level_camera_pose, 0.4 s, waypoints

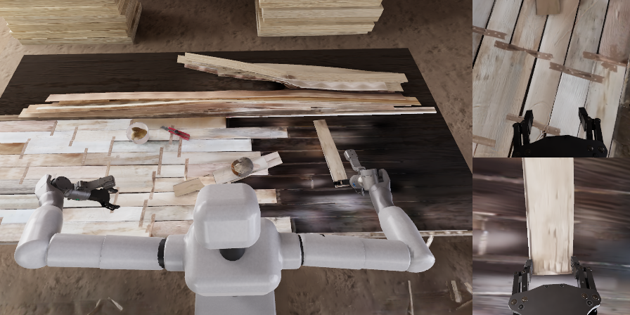R 504 1178 538, -3 92 38, 99 -4 16, 61. L -535 1116 430, 47 87 17, 33 0 -94, 71. Camera 1224, 0 87 50, 100 0 0
R626795384497592538599496516061 L366779358547587517533500406071

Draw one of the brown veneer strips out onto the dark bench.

R631800373499593536600500502035 L366779358547587517533500406072
